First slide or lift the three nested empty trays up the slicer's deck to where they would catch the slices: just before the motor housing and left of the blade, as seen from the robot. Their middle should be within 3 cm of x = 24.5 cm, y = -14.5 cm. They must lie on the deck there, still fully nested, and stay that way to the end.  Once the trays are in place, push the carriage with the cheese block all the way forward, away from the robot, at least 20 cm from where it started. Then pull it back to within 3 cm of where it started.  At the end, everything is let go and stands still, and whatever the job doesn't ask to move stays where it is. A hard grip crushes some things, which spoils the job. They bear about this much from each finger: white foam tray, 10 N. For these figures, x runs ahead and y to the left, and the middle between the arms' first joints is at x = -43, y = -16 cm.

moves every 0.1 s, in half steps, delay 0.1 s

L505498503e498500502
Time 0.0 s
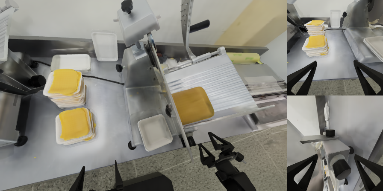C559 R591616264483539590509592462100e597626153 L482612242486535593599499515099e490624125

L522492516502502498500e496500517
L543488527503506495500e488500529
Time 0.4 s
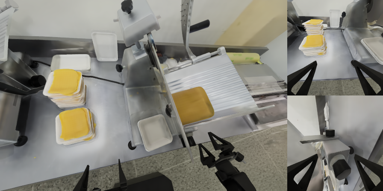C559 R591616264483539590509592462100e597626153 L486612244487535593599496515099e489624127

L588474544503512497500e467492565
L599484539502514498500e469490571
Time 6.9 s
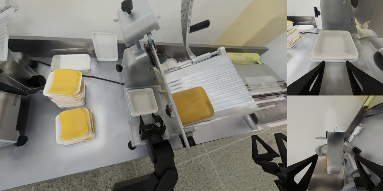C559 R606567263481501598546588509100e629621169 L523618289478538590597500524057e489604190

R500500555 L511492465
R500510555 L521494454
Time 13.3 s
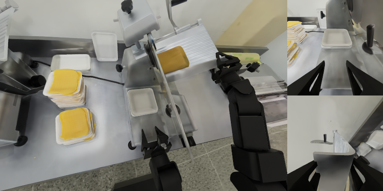C559 R593567344480501598547588509063e617589224 L525613273478537590597500524057e484607184

R501496506
R501496506
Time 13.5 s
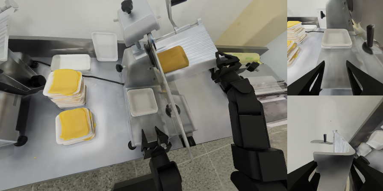C559 R592567344480501598547588509063e617589225 L525613273478537590597500524057e484607184

R501496506
R501496506
R501496506
R501496506
R501496506
R501496506
R501496506
R501496506
R501496506
R501496506
R506496480
R511494457
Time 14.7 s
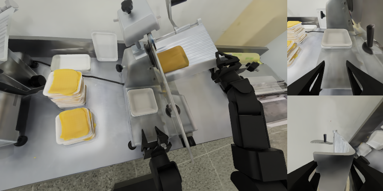C559 R593567344480502598547588508063e617589224 L525613273478537590597500524057e484607184

R517492431
R519492420
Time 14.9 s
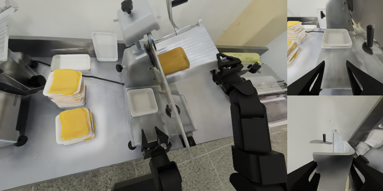C559 R593567340480503598547588507063e617592222 L525613273478537590597500524057e484607184

R518492416
R514492444
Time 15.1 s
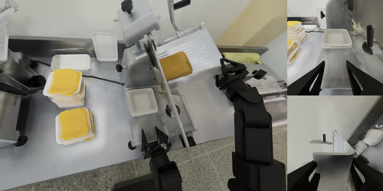C559 R595567333481503598547588507063e619597217 L525613273478537590597500524057e484607184

R514492444
R516496433
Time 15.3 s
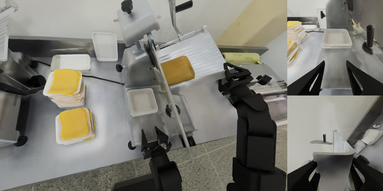C559 R596567328481503598547588507063e620600214 L525613273478537590597500524057e484607184

R518492414
R514492433
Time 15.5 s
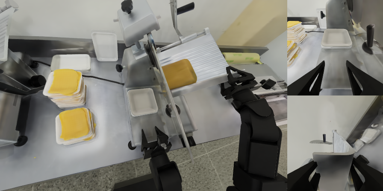C559 R597567322481503598547588507063e621603210 L525613273478537590597500524057e484607184

R514492435
R514494427
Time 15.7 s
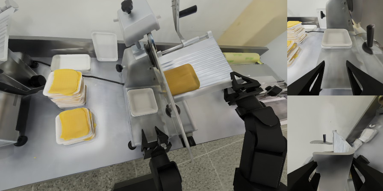C559 R598567316481502598546588507063e622606206 L525613273478537590597500524057e484607184

R517492412
R513492431
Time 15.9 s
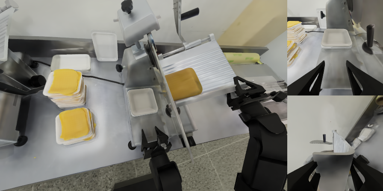C559 R600567310481503598546588507063e623609202 L525613273478537590597500524057e484607184

R511492438
R510492442
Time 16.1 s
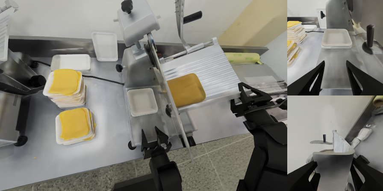C559 R601567303481502598546588507063e624611198 L525613273478537590597500524057e484607184

R509494439
R509492447
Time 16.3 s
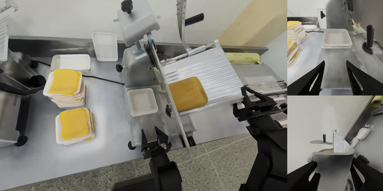C559 R602567300481502598546588507063e625612196 L525613273478537590597500524057e484607184

R506494456
R504494462
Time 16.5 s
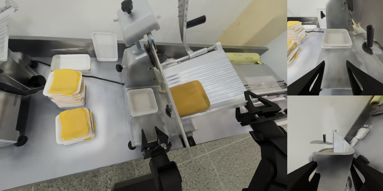C559 R603567295481502598546588507063e626614193 L525613273478537590597500524057e484607184

R503494467
R503494469
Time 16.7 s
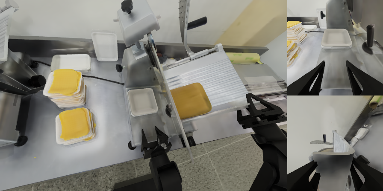C559 R603567293481502598546588507063e626614191 L525613273478537590597500524057e484607184

R502494471
R502494471
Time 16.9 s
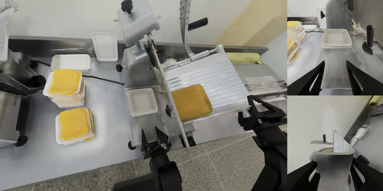C559 R603567292481502598546588507063e626615190 L525613273478537590597500524057e484607184

R502494471
R501494475
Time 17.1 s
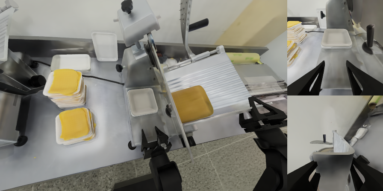C559 R604567291481502598546588507063e627615189 L525613273478537590597500524057e484607184

R500494480
R498494484
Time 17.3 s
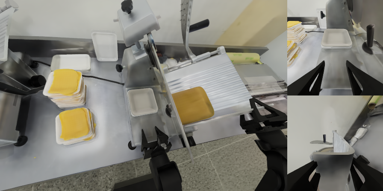C559 R604567290481502598546588507063e627615189 L525613273478537590597500524057e484607184

R499494486
R499494486
R499494486
R499494486
R499494486
R499494486
R499494486
R499494486
R499494486
R499494486
R497494486
R499494486502500502520
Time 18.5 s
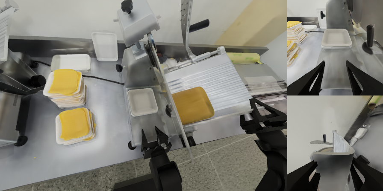C559 R604567290481502598546588507063e627615189 L525613273478537590597500524057e484607184

R499494486502500502520
R503498487500502500513
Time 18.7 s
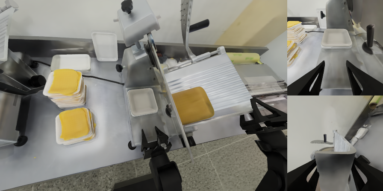C559 R603565289480501598547588509075e627615189 L525613273478537590597500524057e484607184

R509508496
R508508500
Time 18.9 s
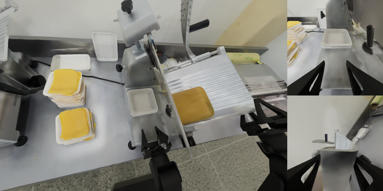C559 R603565288480500598547588509082e627616188 L525613273478537590597500524057e484607184

R506508501
R506508501
R508506474498500502513
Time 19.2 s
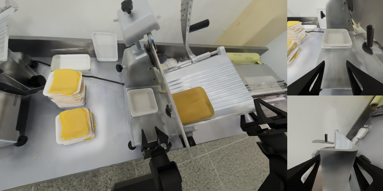C559 R603565288480501598547588509082e627616188 L525613273478537590597500524057e484607184

R512504452500500502513
R514498444502500500508
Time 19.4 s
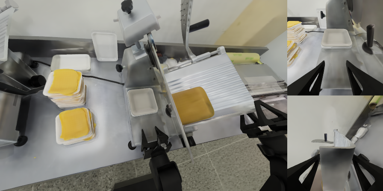C559 R604566283480501598547588508093e628617185 L525613273478537590597500524057e484607184

R507496468
R507490476502502502506
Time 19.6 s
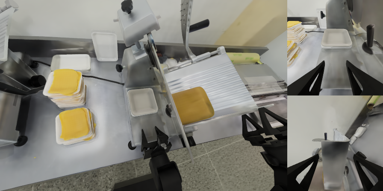C559 R604566280480501598547588508094e628618182 L525613273478537590597500524057e484607184

R511496475500502502506
R510498473
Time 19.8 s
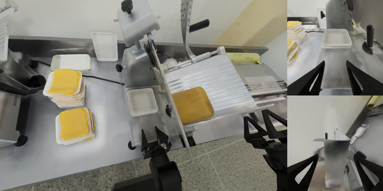C559 R604566278480501598546588509098e628618181 L525613273478537590597500524057e484607184

R509500477
R507496484
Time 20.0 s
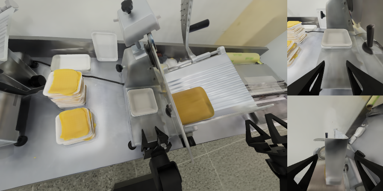C559 R605566275480501598546588509099e629619178 L525613273478537590597500524057e484607184

R507498484
R507498486
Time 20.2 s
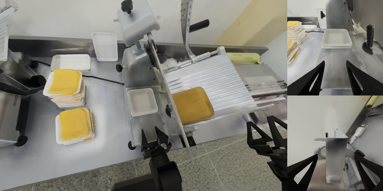C559 R605566273480501598546588509099e629619177 L525613273478537590597500524057e484607184

R509500486
R507498486
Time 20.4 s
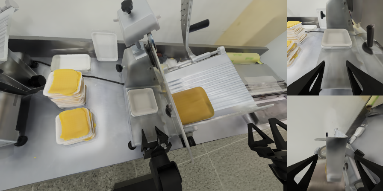C559 R606566272480501598546588509099e629619176 L525613273478537590597500524057e484607184

R506498492
R503498497
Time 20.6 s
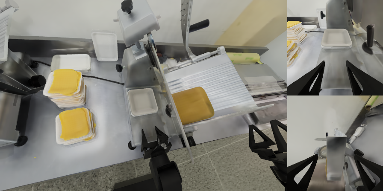C559 R606566271480501598546588509099e629620175 L525613273478537590597500524057e484607184

R504500501
R504500501
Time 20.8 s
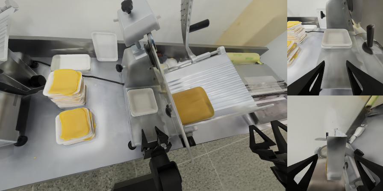C559 R606565270480501598546588509099e629620175 L525613273478537590597500524057e484607184

R504500501
R506500501
R504500501
hold
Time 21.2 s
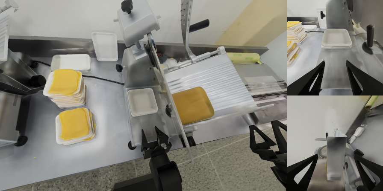C559 R606565270480500598546588509099e629620175 L525613273478537590597500524057e484607184

hold
hold
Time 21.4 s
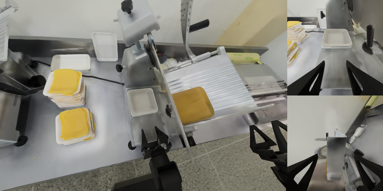C559 R606565270480500598546588509099e629620175 L525613273478537590597500524057e484607184

hold
hold
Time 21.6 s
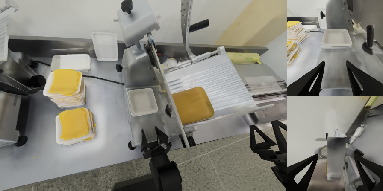C559 R606565270480500598546588509099e629620175 L525613273478537590597500524057e484607184

hold
hold
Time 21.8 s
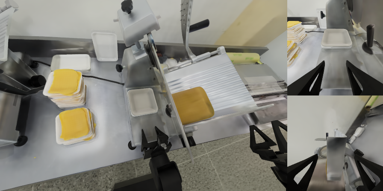C559 R606565270480500598546588509099e629620175 L525613273478537590597500524057e484607184

hold
hold
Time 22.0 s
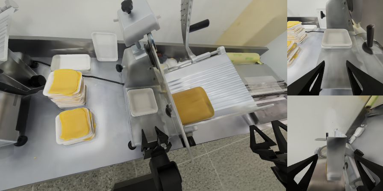C559 R606565270480500598546588509099e629620175 L525613273478537590597500524057e484607184

hold
hold
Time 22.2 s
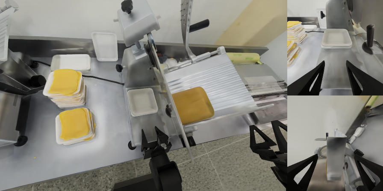C559 R606565270480501598546588509099e629620175 L525613273478537590597500524057e484607184

hold
hold
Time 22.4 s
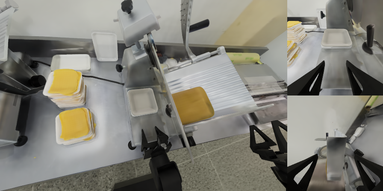C559 R606565270480501598546588509099e629620175 L525613273478537590597500524057e484607184

done
